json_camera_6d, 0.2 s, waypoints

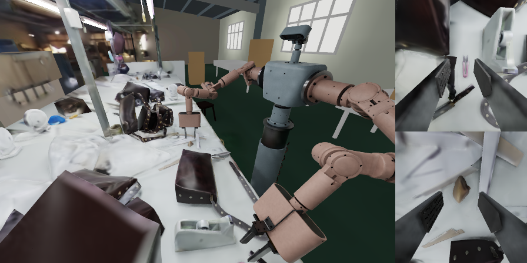R -53 36 1150, 1 88 47, 100 -1 -2, 57. L 144 328 438, -53 79 30, -20 -47 86, 38. Camera 652, -1 -88 -48
{"right": {"position": [-0.053, 0.036, 1.150], "rotation": [0.012, -0.466, 0.885, 1.000, -0.005, -0.016], "gripper": 0.057}, "left": {"position": [0.144, 0.328, 0.438], "rotation": [-0.822, -0.395, -0.410, -0.203, -0.469, 0.860], "gripper": 0.038}}

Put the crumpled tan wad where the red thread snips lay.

{"right": {"position": [-0.053, 0.038, 1.151], "rotation": [0.017, -0.473, 0.881, 1.000, -0.003, -0.021], "gripper": 0.056}, "left": {"position": [0.146, 0.330, 0.440], "rotation": [-0.828, -0.399, -0.393, -0.190, -0.460, 0.867], "gripper": 0.039}}
